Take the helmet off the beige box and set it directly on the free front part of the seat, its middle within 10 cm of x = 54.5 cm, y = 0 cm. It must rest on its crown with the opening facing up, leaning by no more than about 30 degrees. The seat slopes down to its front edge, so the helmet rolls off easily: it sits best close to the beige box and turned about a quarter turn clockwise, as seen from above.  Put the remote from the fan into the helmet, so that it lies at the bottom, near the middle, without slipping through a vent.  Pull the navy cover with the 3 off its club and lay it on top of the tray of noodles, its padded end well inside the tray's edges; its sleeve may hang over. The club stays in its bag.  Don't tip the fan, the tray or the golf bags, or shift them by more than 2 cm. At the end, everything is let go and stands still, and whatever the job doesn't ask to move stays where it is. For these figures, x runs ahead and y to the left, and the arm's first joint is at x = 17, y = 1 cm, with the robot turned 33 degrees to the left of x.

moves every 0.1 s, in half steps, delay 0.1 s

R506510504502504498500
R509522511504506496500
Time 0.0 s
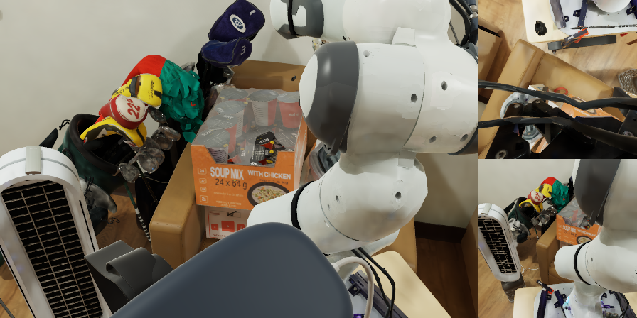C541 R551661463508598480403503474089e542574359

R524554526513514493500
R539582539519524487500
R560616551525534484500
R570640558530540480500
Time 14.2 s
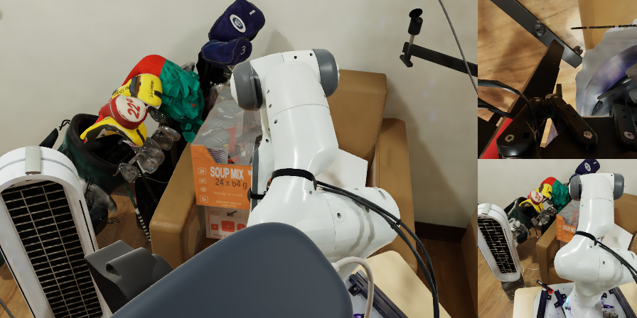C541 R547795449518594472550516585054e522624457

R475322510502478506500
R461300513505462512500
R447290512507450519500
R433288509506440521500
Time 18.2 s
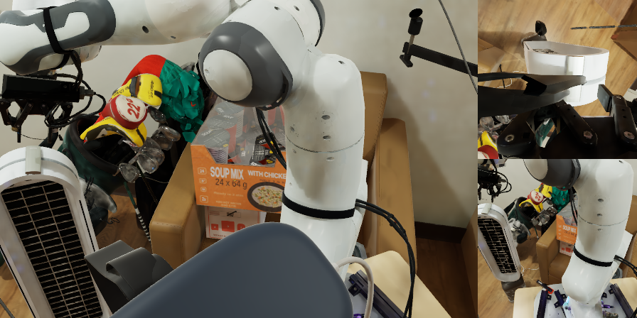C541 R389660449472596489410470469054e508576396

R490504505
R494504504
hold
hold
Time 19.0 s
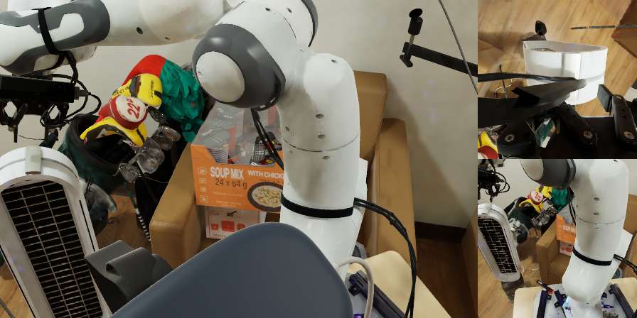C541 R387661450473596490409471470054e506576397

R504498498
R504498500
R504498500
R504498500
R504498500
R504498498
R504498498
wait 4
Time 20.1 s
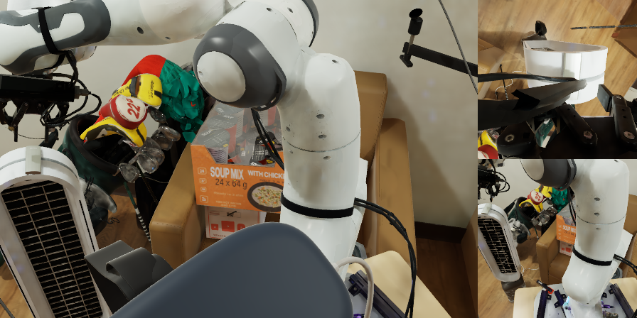C541 R387661450473596490409471470054e506576396

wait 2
R500516498
R500528496500500502500
R494554494502498504500
R485576493502498506500
R477578492501498508500
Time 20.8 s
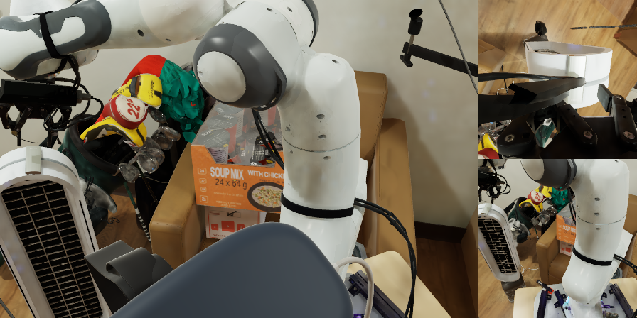C541 R389665449474596490409472470054e506576396

R470574494501498508500
R470558498499496508500
R472542500500496506500
R474524502500496506500
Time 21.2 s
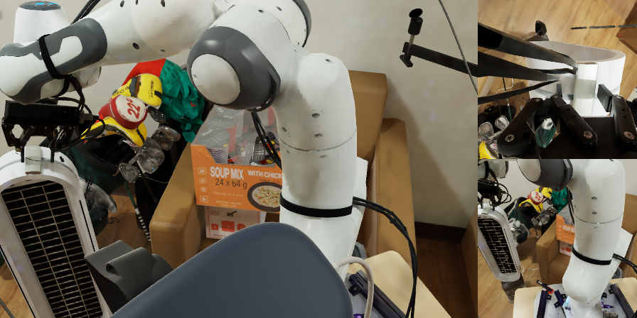C541 R388674448474596491409472470054e504577397

R476514502499498508500
R478508502499498508460
R478506502499498508460
R480506502499496508460
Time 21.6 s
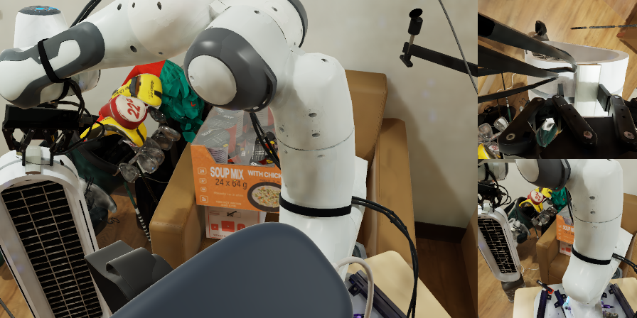C541 R387676448473596491409472470046e503578397

R486512503500496506461
R486514501500498504470
R486514501500498504470
R486514501500498502470
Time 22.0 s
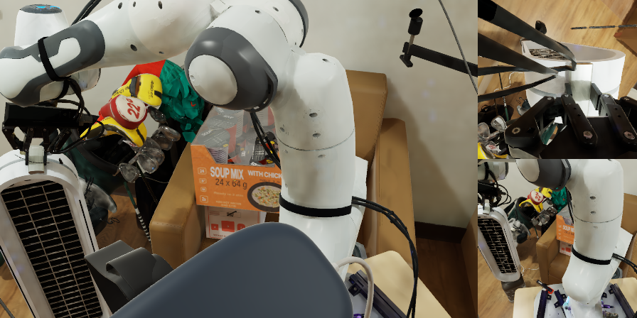C541 R386675448472596490409470470031e503578397

R486514501
R486514501
R486514501
R486514501
R486514501
R486514501
R486514501
R486514501
R486514501
R486514501
R486514501
R486514501
R490500501
R494488504
R514466505
R531444509
R577438512
R619440514
R668458511500500498490
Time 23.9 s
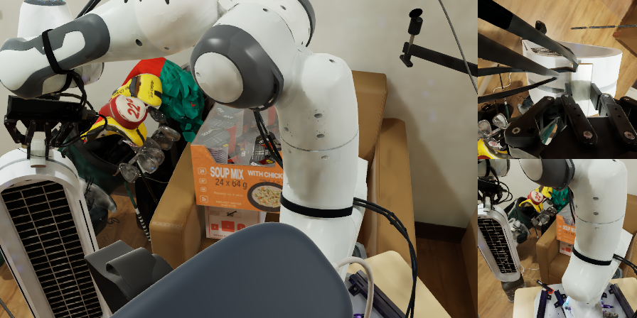C541 R391669451471595491410470470031e509575395

R698474508500502494490
R714494503503502490490
R721508501505502488490
R717526499507502487490
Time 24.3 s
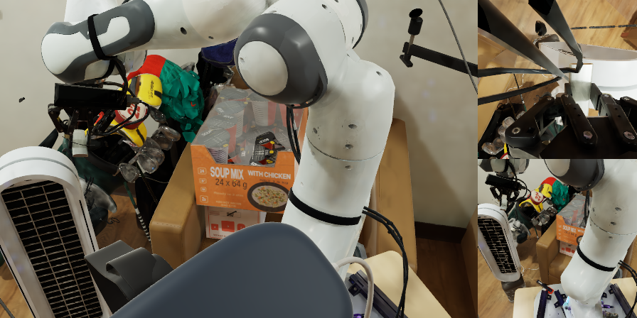C541 R414668454474596491408472471031e522572391

R713538501507504485490
R707548500509504483490
R702552504509504483490
R696558506509504485490
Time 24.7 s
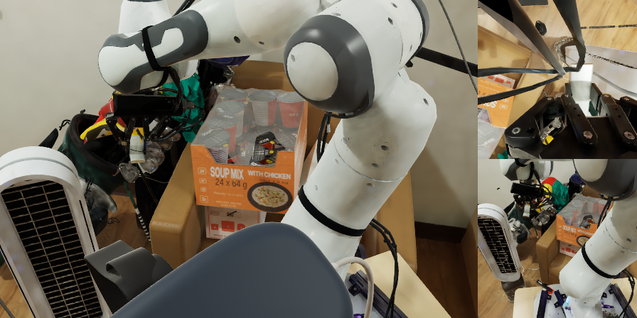C541 R448676456484599494405483473031e538570382

R692560509511504485490
R686566513511504487490
R681570516513504487490
R677574516511504489490
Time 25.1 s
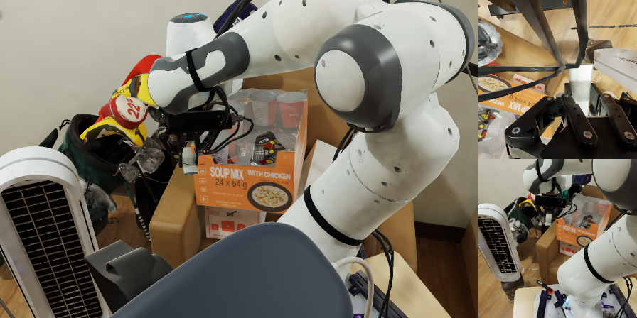C541 R472686458493600497403492476031e545571375

R675578518511504489490
R671584520511504489490
R667590521511504491490
R663596523509502491490
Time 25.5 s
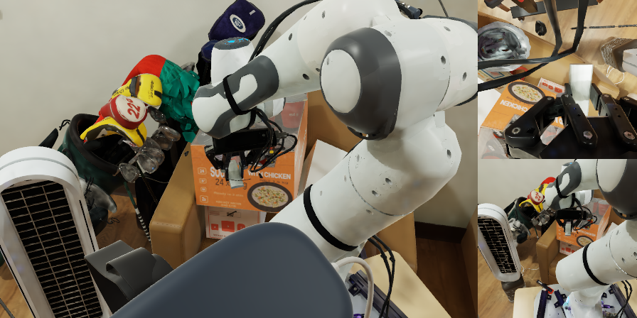C541 R502701460500600501402501479031e547572372

R661604525509502491490
R656614526507502491490
R654622528505500490490
R650632530503500490490
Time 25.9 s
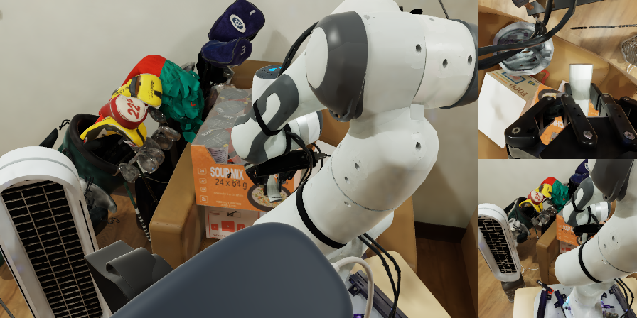C541 R525715463504600506402505481031e543571380

R648642534501500490490
R646652534499498492490
R645660538497498492490
R639672543497496492490
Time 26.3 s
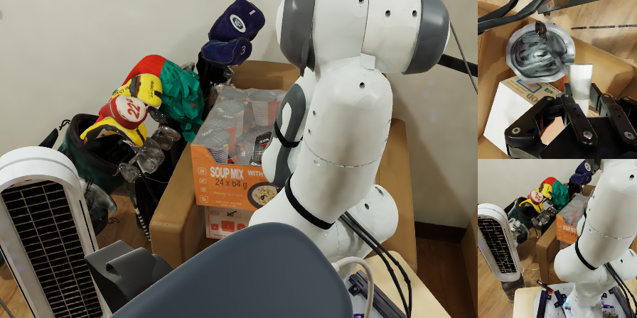C541 R544733465505600507402506483031e538575405

R627684544496496494490
R599692542498496496490
R579696540
R553678536
